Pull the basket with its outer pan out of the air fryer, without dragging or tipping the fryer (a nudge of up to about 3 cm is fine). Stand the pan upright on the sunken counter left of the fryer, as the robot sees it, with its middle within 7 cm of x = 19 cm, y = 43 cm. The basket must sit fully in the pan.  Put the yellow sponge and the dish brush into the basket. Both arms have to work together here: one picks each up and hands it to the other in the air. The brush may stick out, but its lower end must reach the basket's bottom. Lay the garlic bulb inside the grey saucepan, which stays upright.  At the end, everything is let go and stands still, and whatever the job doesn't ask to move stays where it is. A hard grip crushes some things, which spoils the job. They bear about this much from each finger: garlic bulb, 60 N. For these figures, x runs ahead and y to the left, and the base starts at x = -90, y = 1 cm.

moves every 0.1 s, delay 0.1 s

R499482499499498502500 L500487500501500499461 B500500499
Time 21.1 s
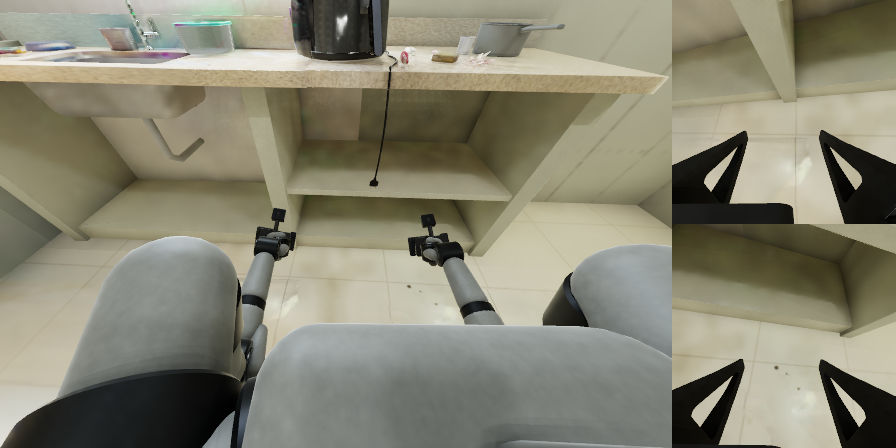C546 R587658384513567573598480501090e578603267 L446655387486565575598522500089e458602269

R500463498498496505500 L502474499502499498461
R500446499498494506500 L503459500504499498476
R503440499498494506500 L503454499504499498500
R501439499498494506500 L503453498504499497500
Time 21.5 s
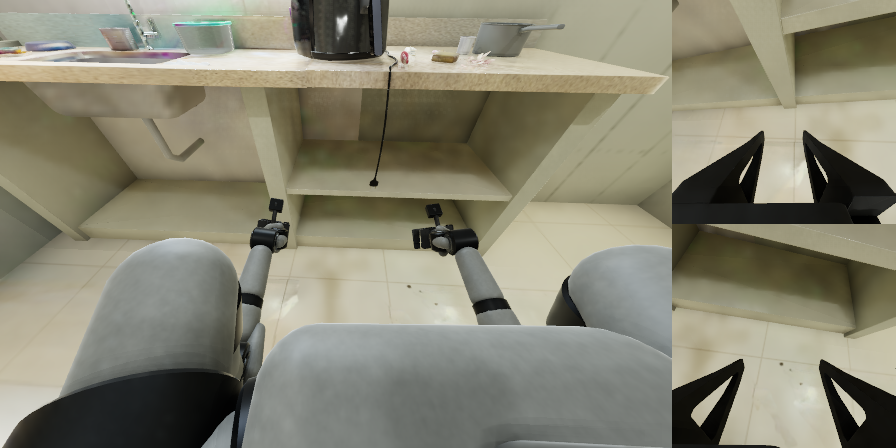C546 R586640382502572570599489508090e583601267 L446638388487561578598519502049e457603268

R500440499497494506500 L502455497504498497500e506503497
R500439499498494506500 L502453497504498497500e508503500
R500437500499494506500 L505454498504499497500
R501437501499496504500 L506452499504500497500
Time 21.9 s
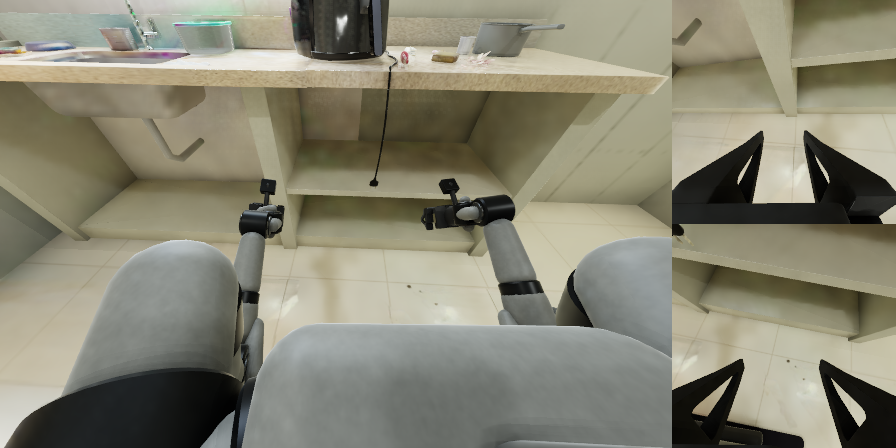C546 R585617380490574566599498516090e590595272 L446619386486557581598516506049e458603268

R501437501500497502500 L505452499504499496500
R499436502 L505446502505499496500
R500436502 L506447502505500497500
R499436502 L505448501505499497500
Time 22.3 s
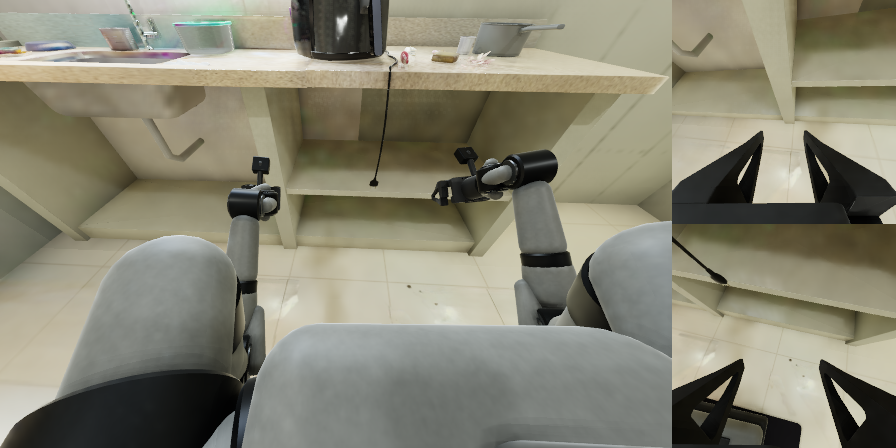C546 R583593380485574565598502520090e596585280 L447599386487554583599512508049e459601272

R507435501 L505448501505499497500
R509435502502500498500 L505448501505499497500
R506457501500501498500 L503467500503499498500
R506457501501499500500 L503462500503499498500
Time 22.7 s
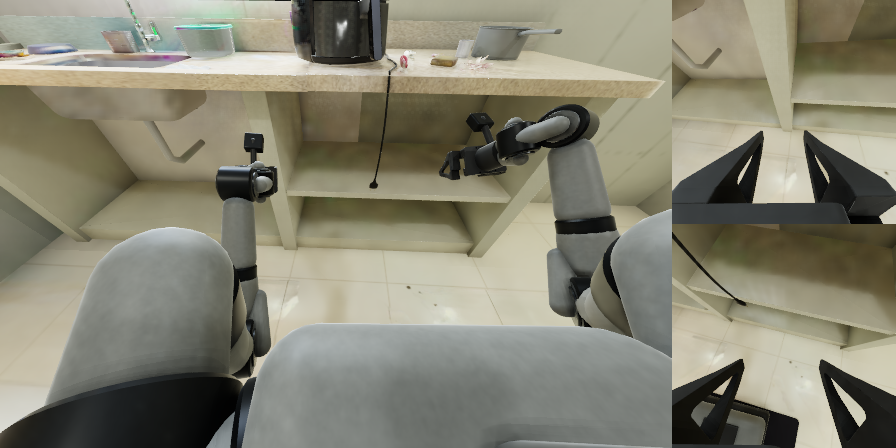C546 R585576381487573567598499521090e602575285 L448586386487549586599508510049e460600276

R502471498498502501500 L503474499
R504459501501500499500 L503465500503500498500e507470497
R502470500500502499500e497467498 L503474501e507468491
R500479499498504500500 L502484500e507469485
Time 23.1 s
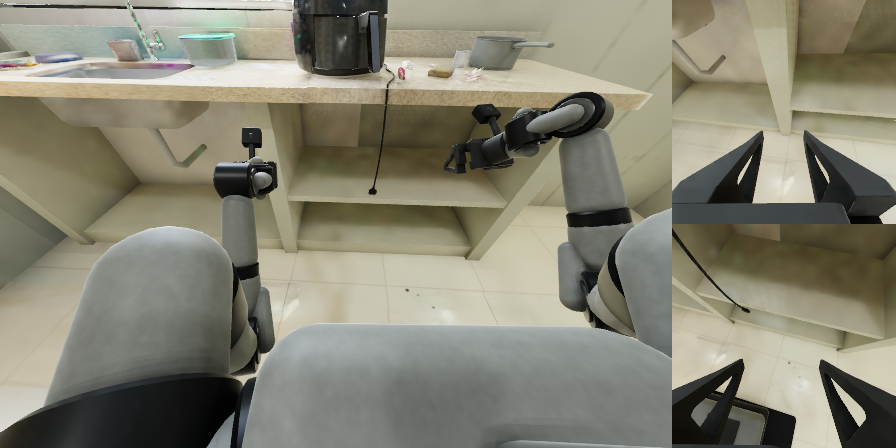C546 R586572381486573567598499522090e604572285 L448583386487547588599506511049e462600276

R500469499499501501500e498465498 L503475499502500498500e508467489
R499471498498502501500e496468498 L504480499e508467489
R501454501501500500500e501457501 L504465501503499498500e509464495
R501467499499503499500e497465498 L503473501e508466491
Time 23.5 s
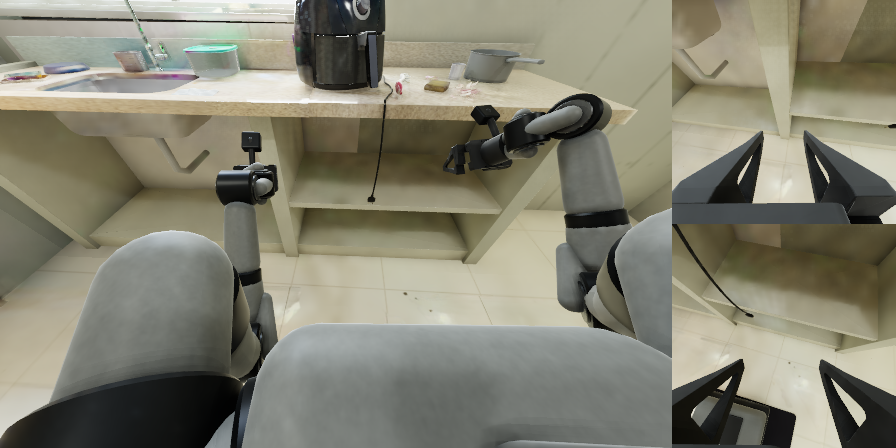C546 R585574380485573566598500522090e604572285 L448586386488545589599504512049e463602275

R502456500500500500500 L504464500503499498500e509464494
R501468500499501500500e498465498 L503475499e508466489
R501479499498505499500 L502485500e507468485
R502468499500502500500 L504475501502500499500e509466489
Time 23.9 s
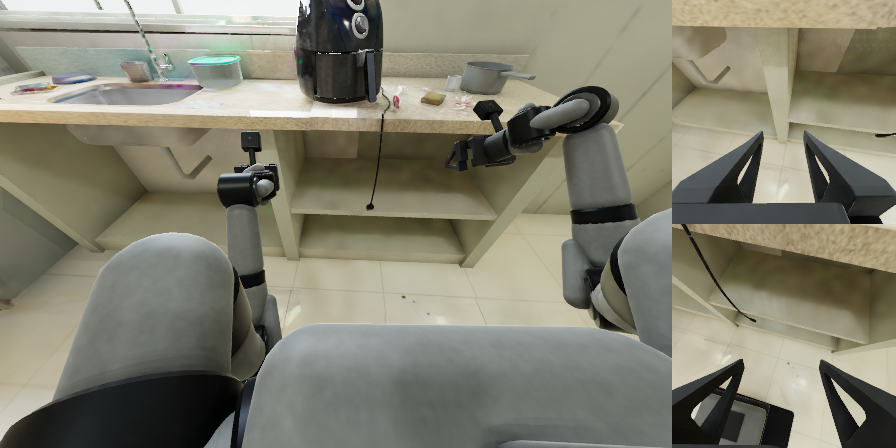C546 R586573381487573567598498521090e604571285 L448586386487541590599502514049e466603274

R497472498498503501500e496469497 L505480500e509466489
R500454501501500501500e501456501 L507465502503500498500e509464494
R501466500500501500500e498464499 L506474502e508465490
R501478499498504500500e493473497 L504486501e507467485
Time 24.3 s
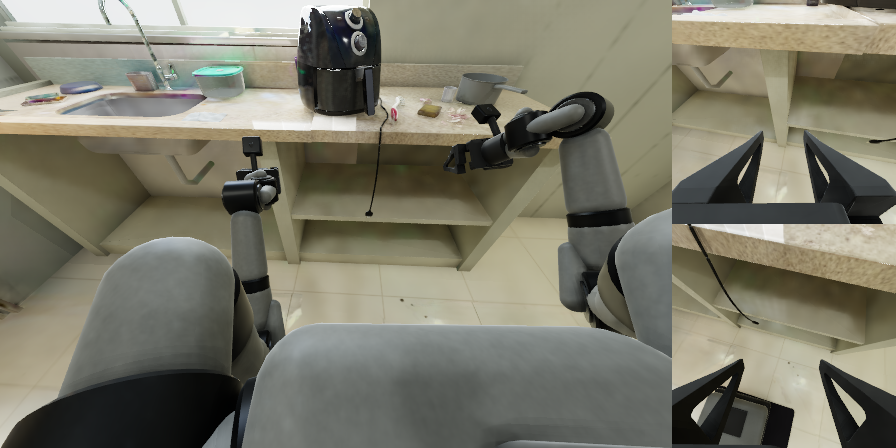C546 R585572380485573567597500523090e604572285 L450587387487539591599500514049e468604272

R502467500499501500500e498464498 L504475501502500500500e506465489
R498471498498503501500e496468498 L504481500e506465488
R501454501501500500500 L508465503504500500500e507463494
R502468500500502500500e497466498 L506474502e506464491
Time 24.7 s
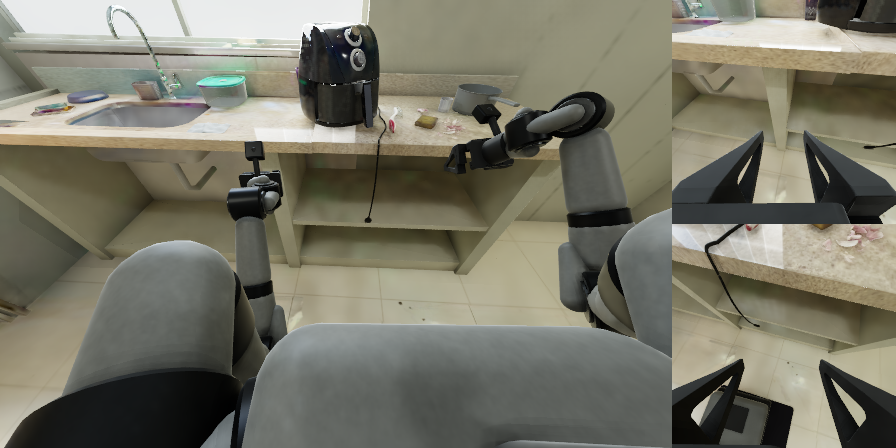C546 R585573380485573566597500523090e604572285 L450589387487537592599500514049e469605270

R501479499498504500500 L504487501e506465487
R501468499499501500500e498465498 L504478502501500501500e507464491
R498471498498503500500e496468498 L506481501e507464491
R501454501501500500500 L510464505504501500500e507462496
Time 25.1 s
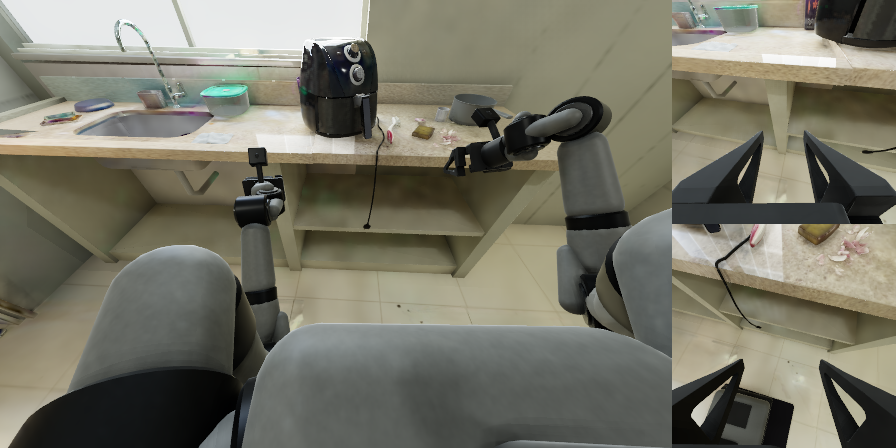C546 R586574380486573566598499522090e604573285 L451592388486534593599500515049e471606268

R501467500500501500500e497466498 L506474503e506463492
R500480499498504500500 L505488501e506464488
R501468500500502500500e497466498 L506480502501500500500e507463492
R498471498498503501500e495468498 L507481502e507463492
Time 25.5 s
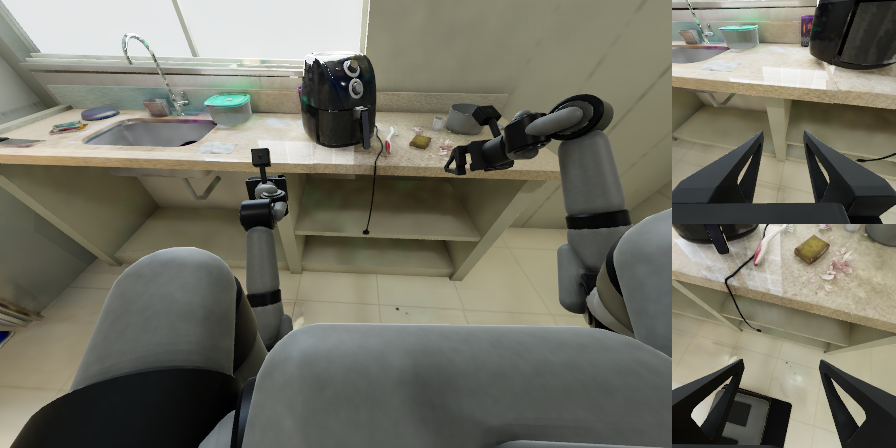C546 R586576380486574566598500521090e604573285 L452595388485532594599501515049e473607267

R500453501501500501500e501457501 L510463506505500500500e508461497
R501466500500501500500e498464498 L506474503e507462493
R501479499498504499500e492474497 L506487501e506463490
R502469500499502500500e497466498 L505480502501500500500e506462493
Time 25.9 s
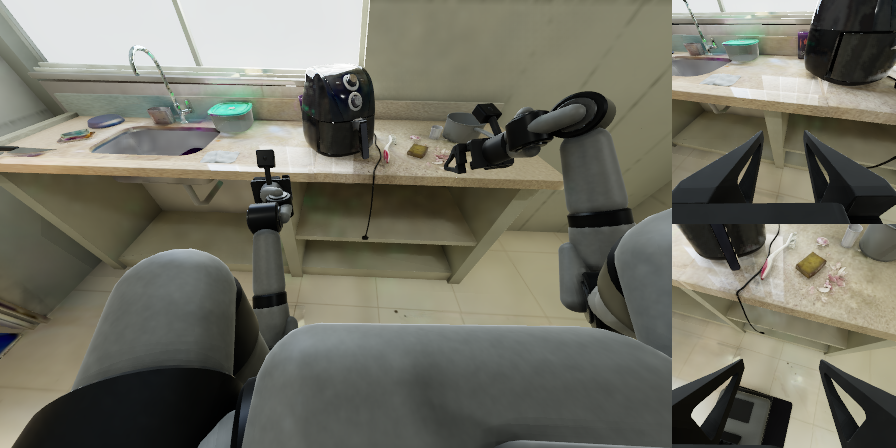C546 R586574380487573567598498521090e604572285 L455595390486526596599500515049e475607266

R498472499498503501500e495469498 L505482501e507462493
R499456501501500501500 L509464505504500500500e508461497
R500468499499503500500e497466498 L508474504e507461495
R500469499498503500500 L509475504503501500500e507461495
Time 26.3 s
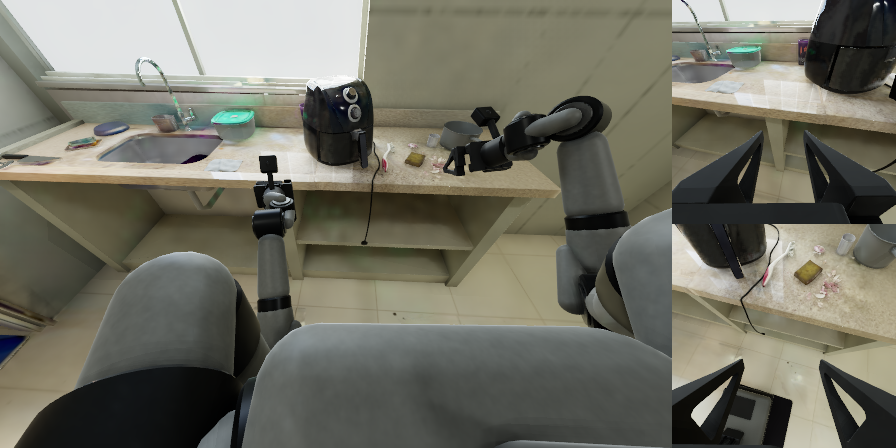C546 R585574380485573567598500522090e603573284 L457595392485523596599500515049e477608265

R502469499499502500500e497466498 L506473503503500500500e507461495
R500477499499503500500e493472497 L506480502e507462493
R499487499499503500500e493483497 L506490501e504471494
R498494499498502501500e494490497 L504500499e502481494
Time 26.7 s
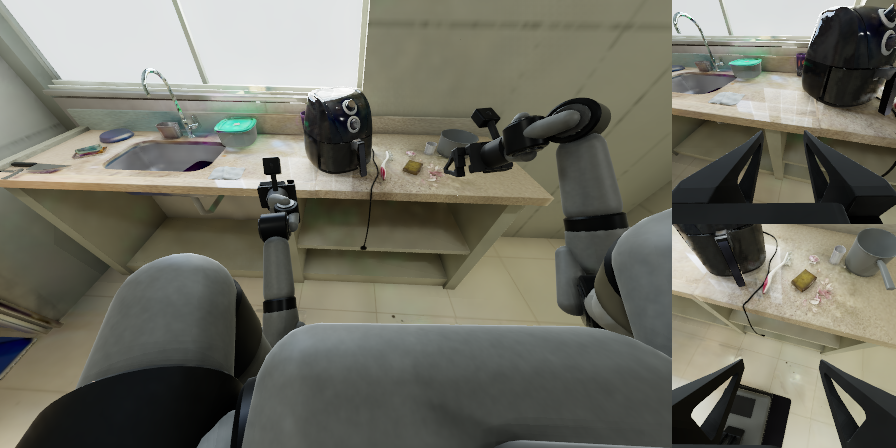C546 R586578380488574566598498520090e603575284 L457599393484519597599500516049e479609265

R498494499 L503501498
R499496500 L502498500
R500498500 L503501500e500500500
R500498501 L502501500e500504500
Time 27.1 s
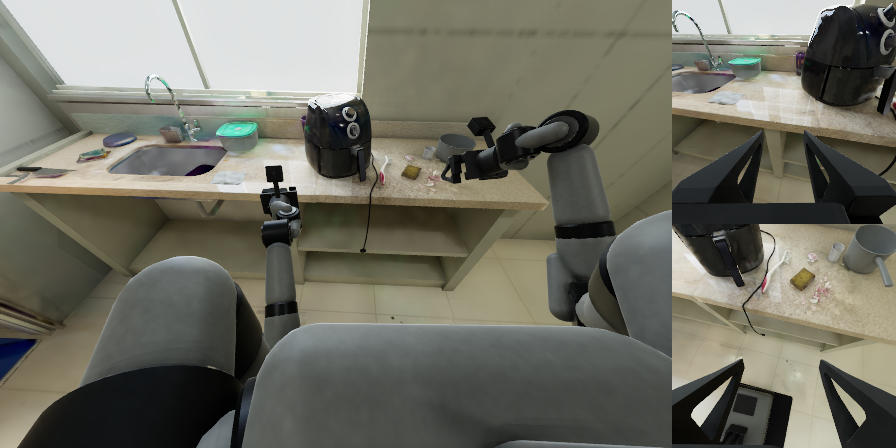C546 R586580379488574566598499519090e602577283 L457602392485520597599500516049e479608263

hold
L501501500
L501502500
hold
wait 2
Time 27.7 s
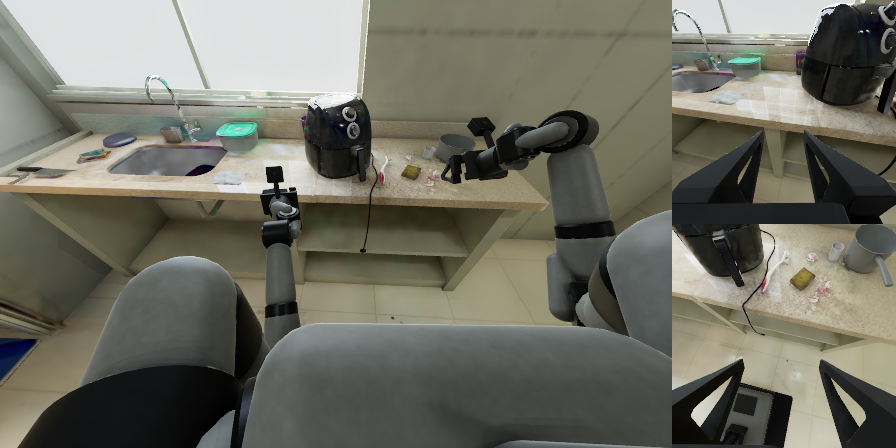C546 R586580379488575566598499519090e602577283 L457603392485521597599500516049e480608263

hold
B502495501
B504491503
B505486504
B507483504
B507482504
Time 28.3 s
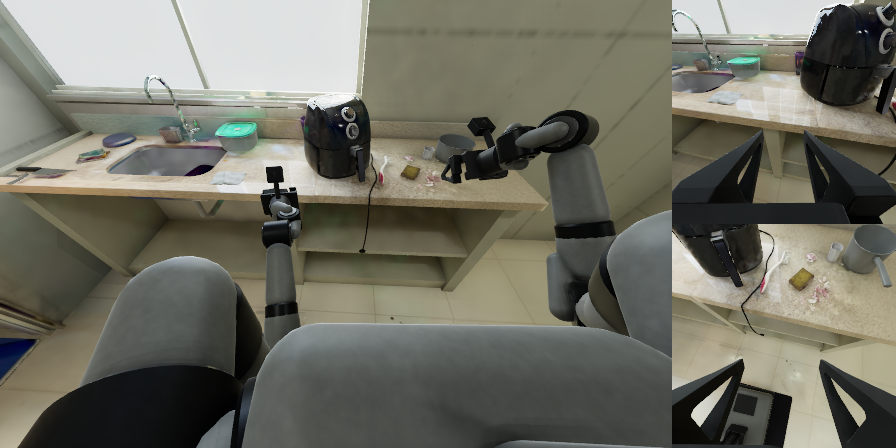C546 R586580379488574566598499519090e602577283 L458603392485520597599500516049e479608263

B507482505
B507482505
B507482505
B508482505
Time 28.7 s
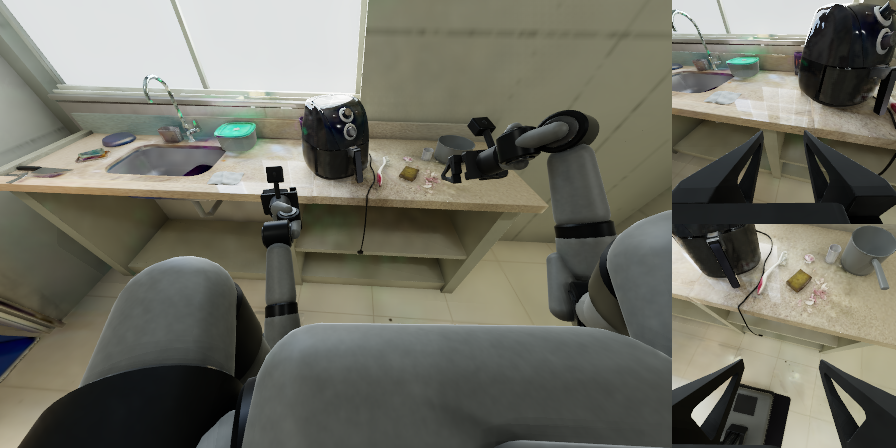C546 R586580379488574566598499519090e602577283 L458603392485520597599500516049e479608263

B508482505
B508482505
B507482505
B507482505
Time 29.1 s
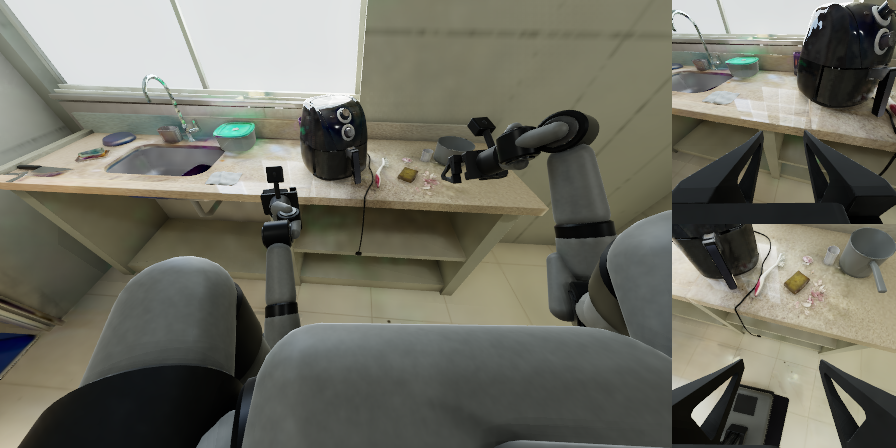C546 R586580379488574566598500519090e602577283 L458603392485520597599500516049e479608263

B507482504
B507482504
B508482505
B508482505
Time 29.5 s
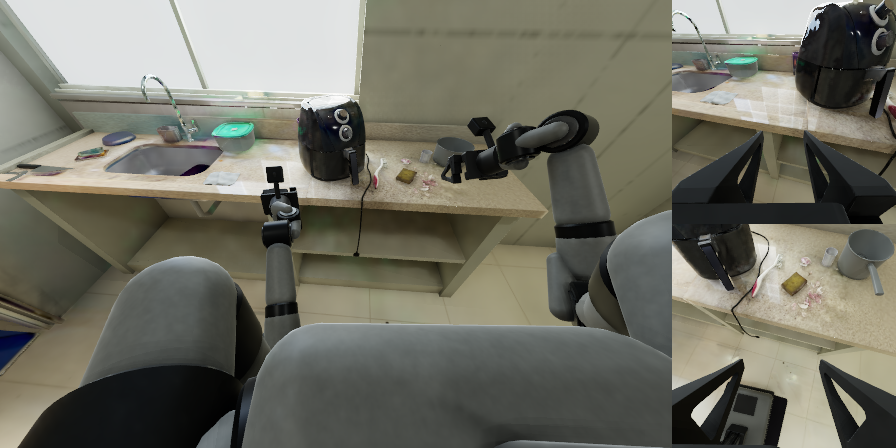C546 R586580379488574566598500519090e602577283 L458603392485520597599500516049e479608263

B508482505
B507482505
B507482505
B507482505
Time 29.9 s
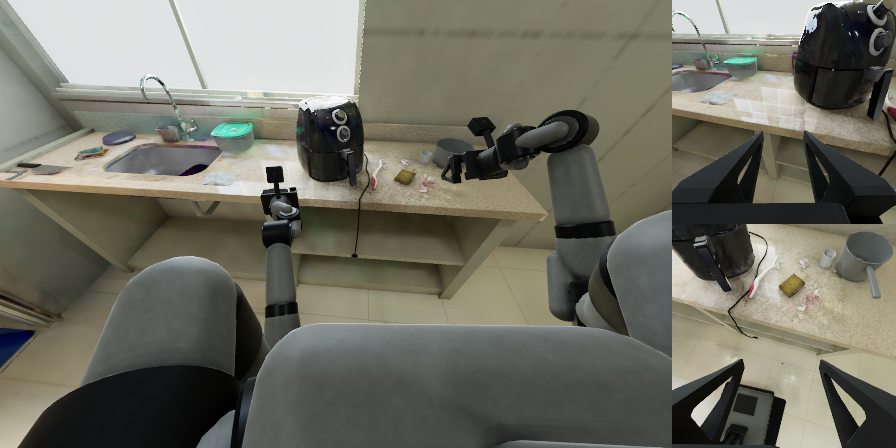C546 R586580379488574566598500519090e602577283 L458603392485520597599500516049e479608263

B507482505
B508482505
B508482504
B508482504
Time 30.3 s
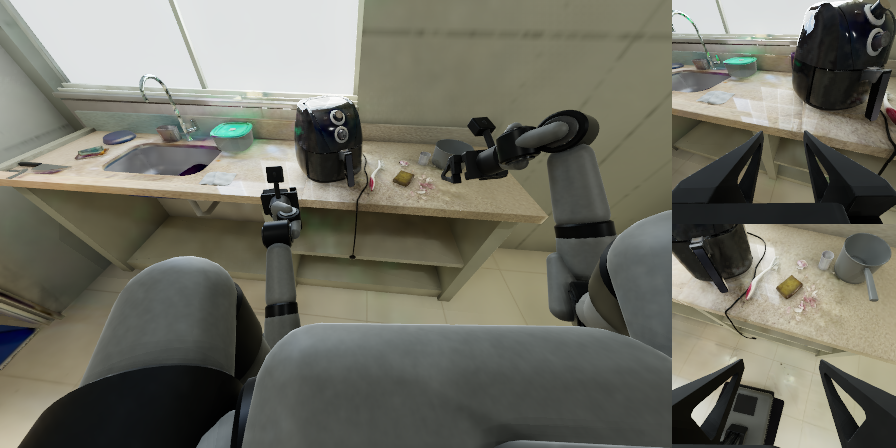C546 R586580379488574566598500519090e602577283 L458603392485520597599500516049e479608263

B507482505
B507482505
B507482505
B507482505
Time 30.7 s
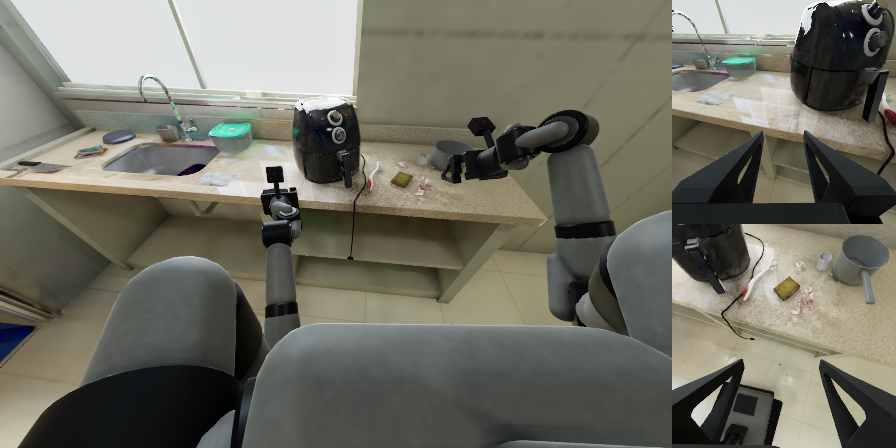C546 R586580379488574566598500519090e602577283 L458603392485520597599500516049e479608263

B507482505
B507482505
B508482504
B508482505
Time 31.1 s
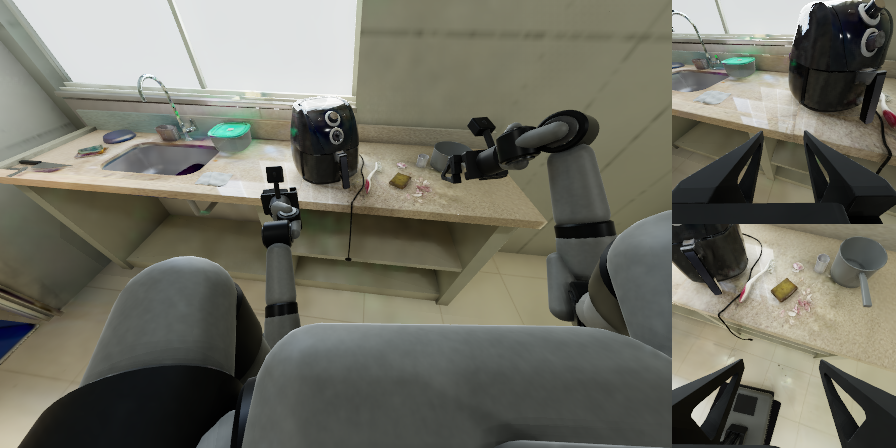C546 R586580379488574566598500519090e602577283 L458603392485520597599500516049e479608263

B508482505
B507482505
B507482505
B507483505
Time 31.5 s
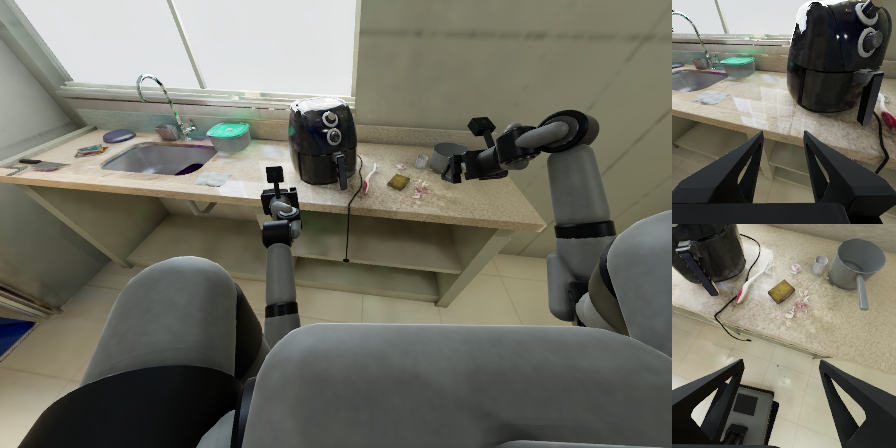C546 R586580379488574566598500519090e602577283 L458603392485520597599500516049e479608263

B507483504
B507482504
B507482505
B508482505
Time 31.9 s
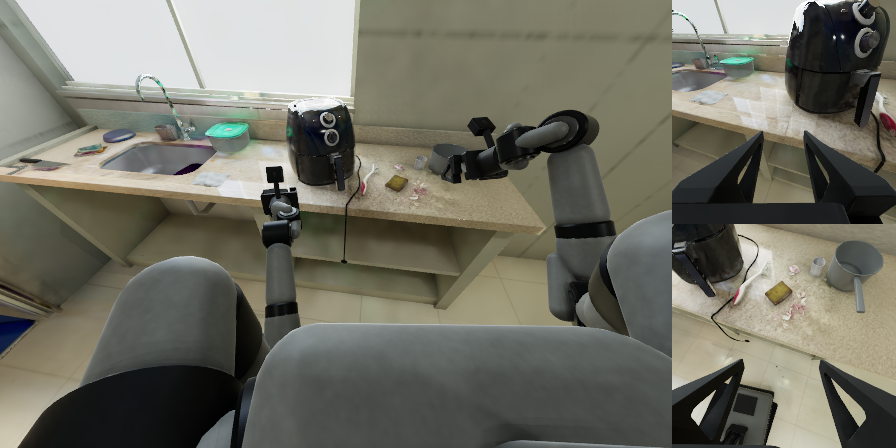C546 R586580379488574566598500519090e602577283 L458603392485520597599500516049e479608263

B508482505
B508482505
B507482505
B507482505
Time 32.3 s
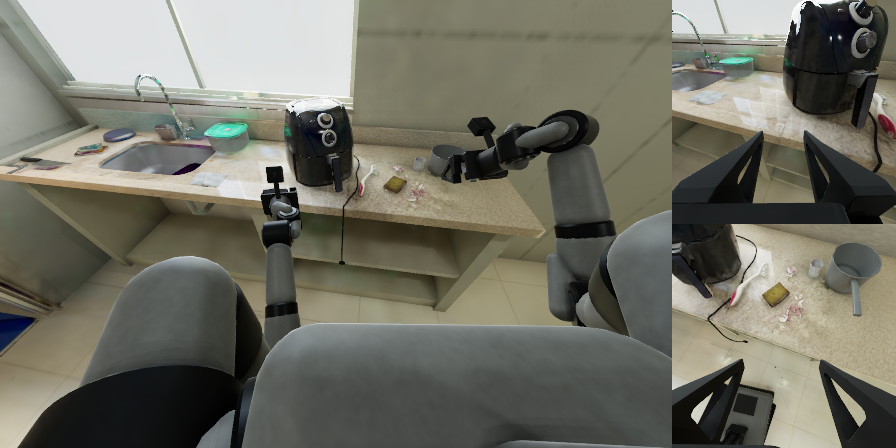C546 R586580379488574566598500519090e602577283 L458603392485520597599500516049e479608263

B507482504
B507482505
B507482505
B507482505
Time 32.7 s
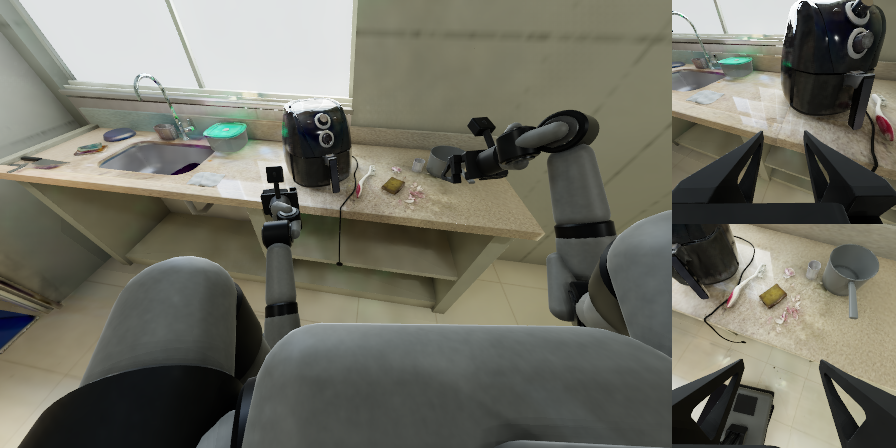C546 R586580379488574566598500519090e602577283 L458603392485520597599500516049e479608263

B507482505
B507482504
B508482504
B508482505
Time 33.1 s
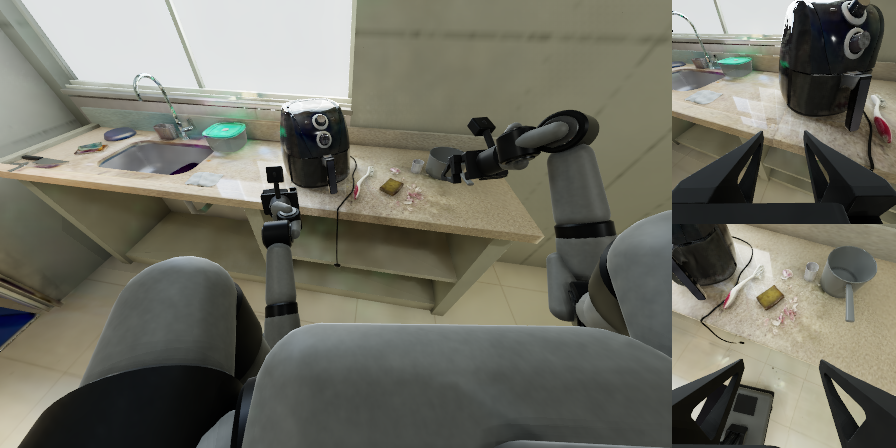C546 R586580379488574566598500519090e602577284 L458603392485520597599500516049e479608263

B508482505
B507482505
B507482505
B507482504
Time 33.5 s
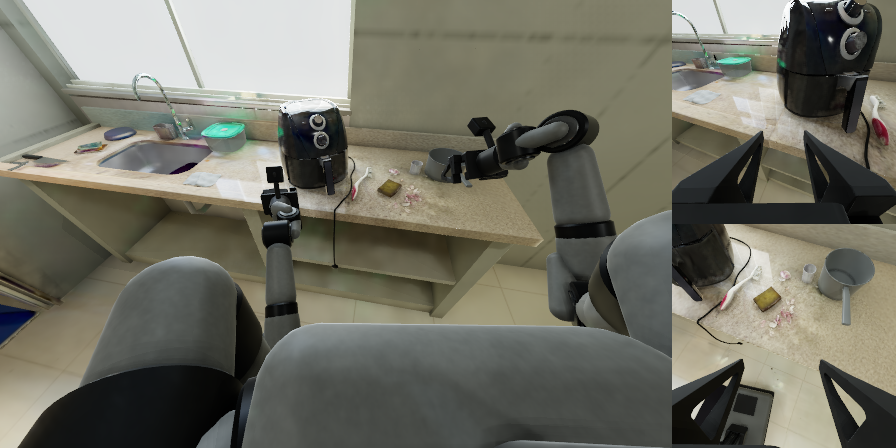C546 R586580379488574566598500519090e602577283 L458603392485520597599500516049e479608263

B507482504
B507482505
B507482505
B507482505
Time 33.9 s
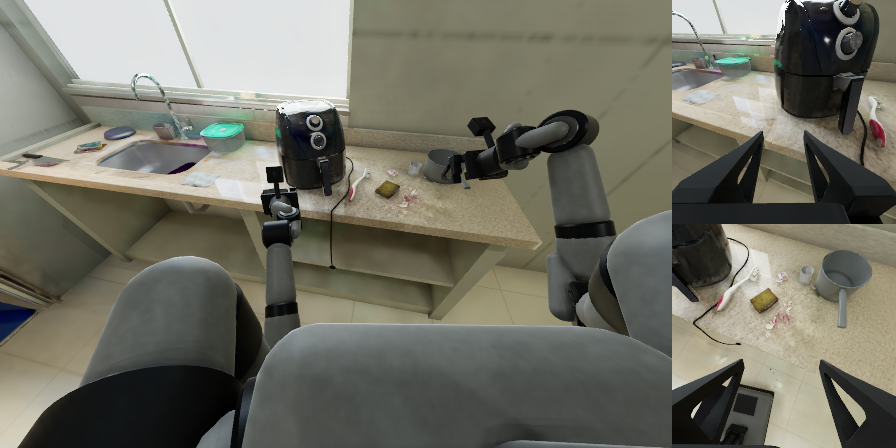C546 R586580379488574566598500519090e602577283 L458603392485520597599500516049e479608263

B507482505
B507482505
B508482505
B508482504
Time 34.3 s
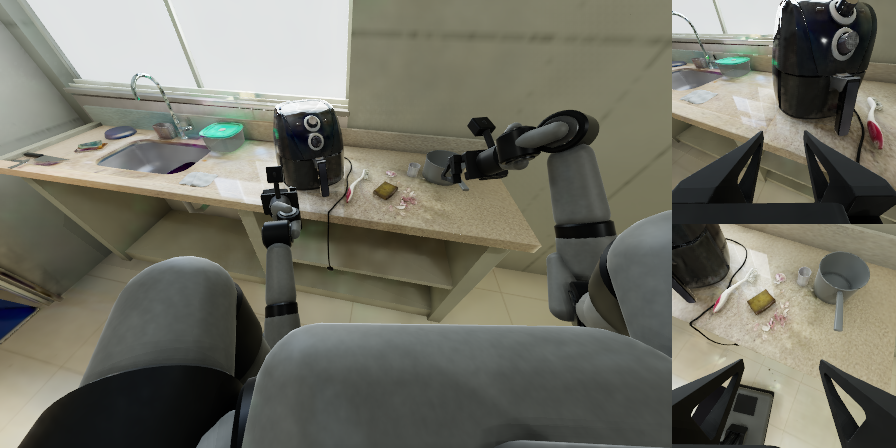C546 R586580379488574566598500519090e602577283 L458603392485520597599500516049e479608263

B508482504
B507482505
B507482505
B507482505
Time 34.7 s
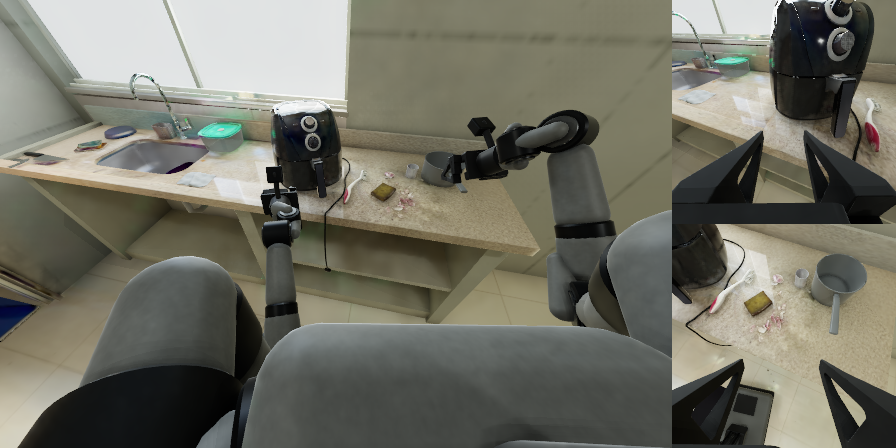C546 R586580379488574566598500519090e602577283 L458603392485520597599500516049e479608263

B507482505
B507482505
B507482504
B507482505
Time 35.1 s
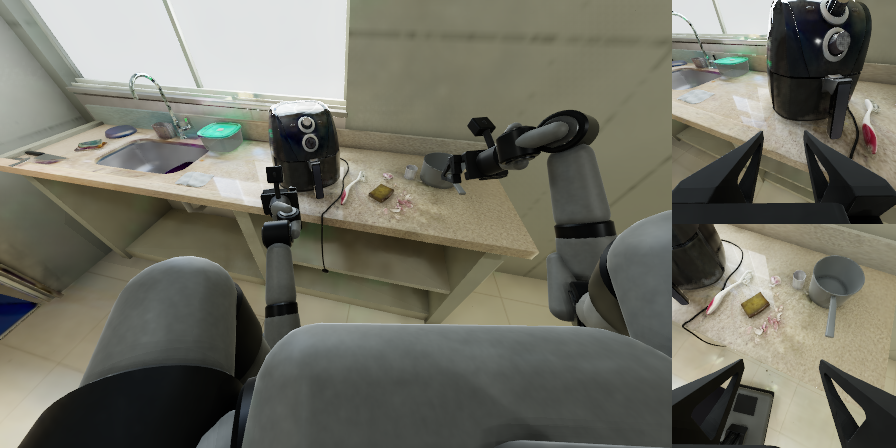C546 R586580379488574566598500519090e602577283 L458603392485520597599500516049e479608263

B507482505
B507482505
B507482505
B507482504
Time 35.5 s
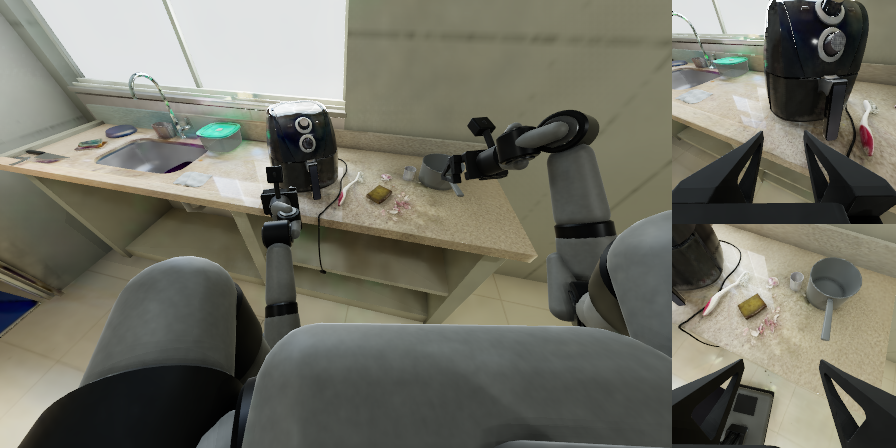C546 R586580379488574566598500519090e602577283 L458603392485520597599500516049e479608263

B507482504
B508482505
B508482505
B508482505
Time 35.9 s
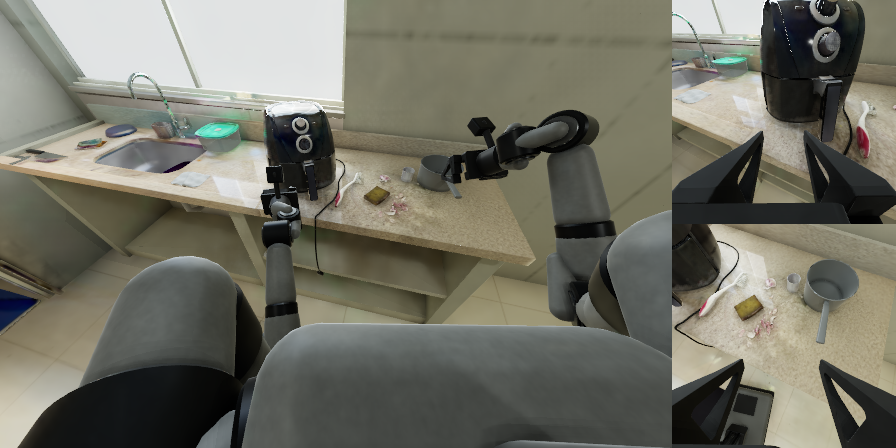C546 R586580379488574566598500519090e602577283 L458603392485520597599500516049e479608263

B507482505
B507482505
B507482505
B507482504
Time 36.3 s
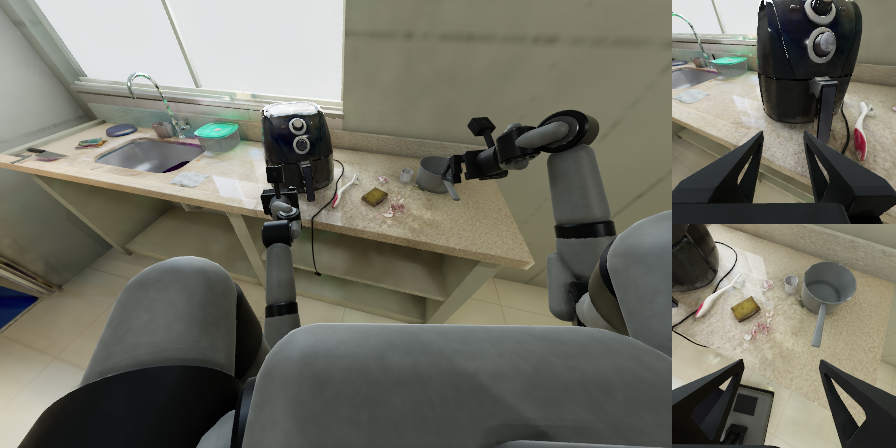C546 R586580379488574566598500519090e602577283 L458603392485520597599500516049e479608263

B507482504
B507482505
B507482505
B507482505
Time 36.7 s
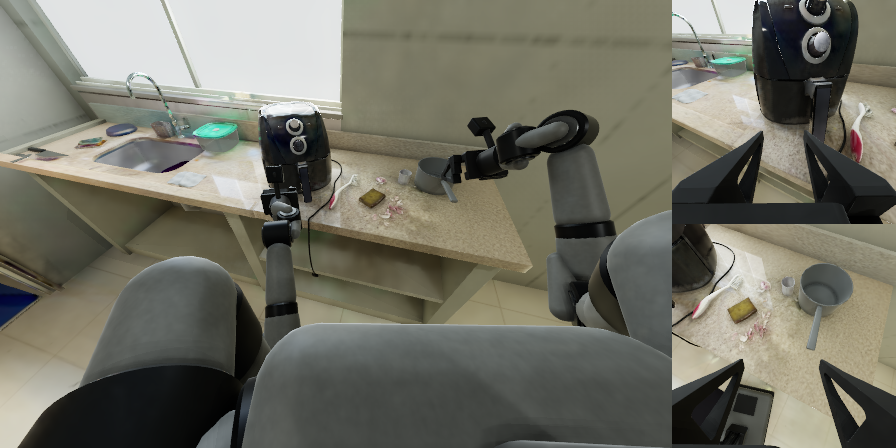C546 R586580379488574566598500519090e602577283 L458603392485520597599500516049e479608263

B507482505
B505487503
B503491502
B502495501
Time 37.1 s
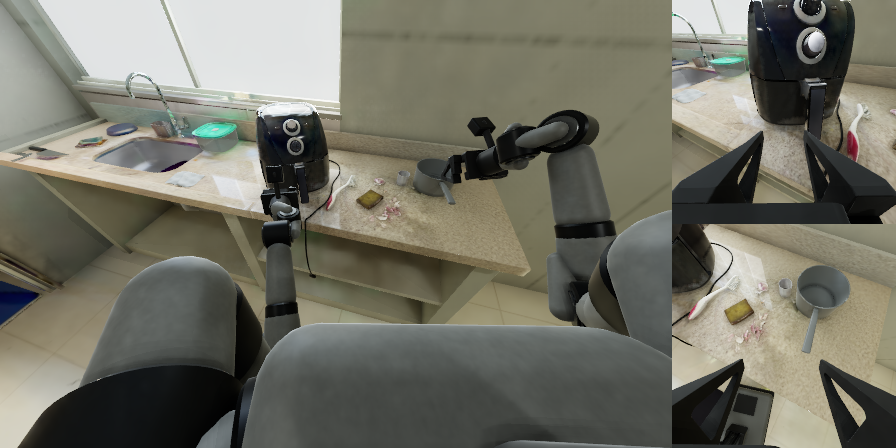C546 R586580379488574566598500519090e601577283 L458603392485520597599500516049e479608263

hold
hold
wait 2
L512505507501497500500
L523511514503494501500
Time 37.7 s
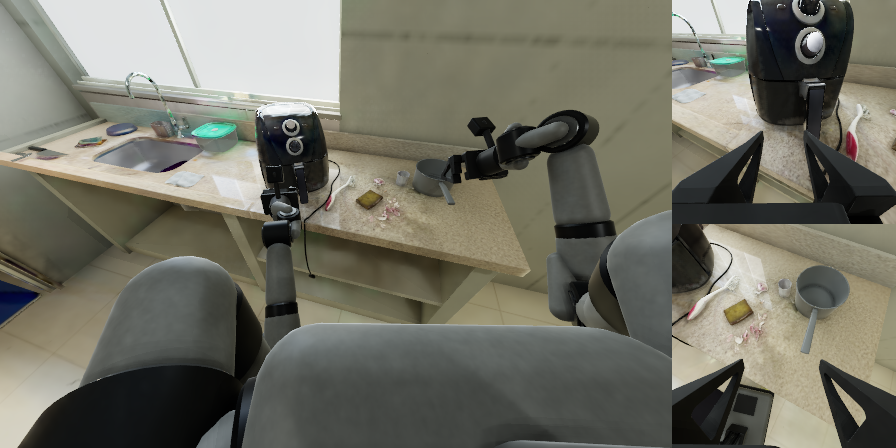C546 R586580379488574566598500519090e602577283 L459604393483520597598500517049e481608264

L524512513502495500500
L518507514503494501500e527493513
L519506518504492502500e533489519
L524511519503493499500
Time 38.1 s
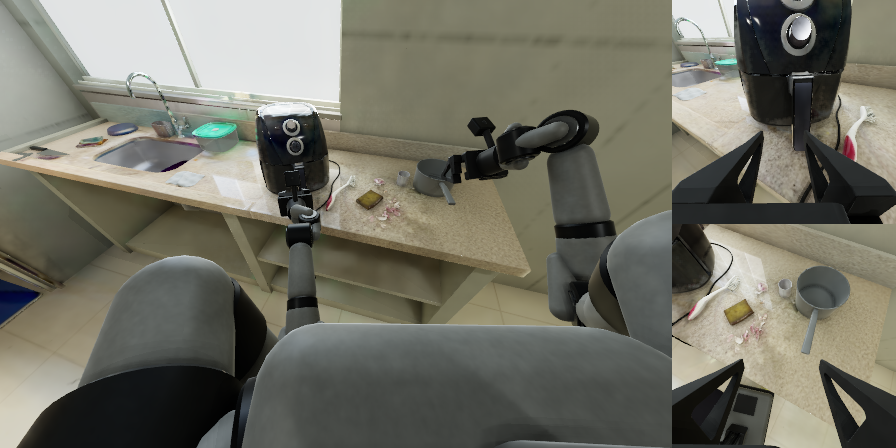C546 R586580379488574566598500519090e602577283 L468610399475516595597501526049e489605269

L514507524502496499500
L502502531e514480532
L492499533e511477535
L496496531
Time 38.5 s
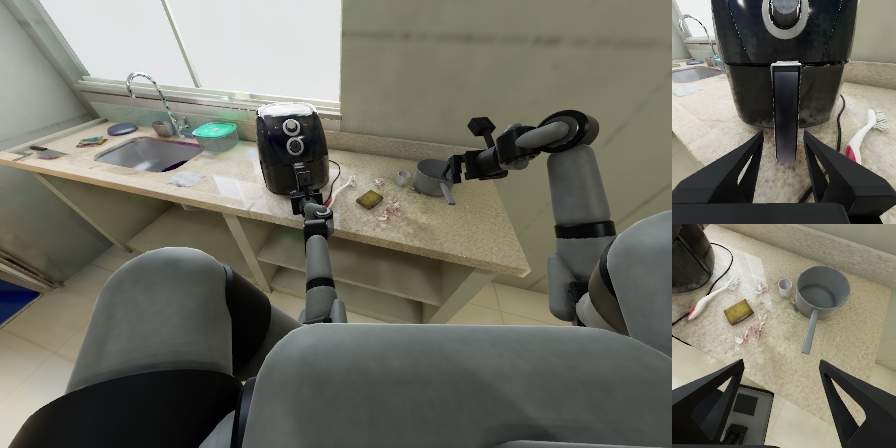C546 R586580379488574566598500519090e602577283 L470615410470516594595500530049e494599279

L499494522
L496494518
L496497517
L496501514e500485518
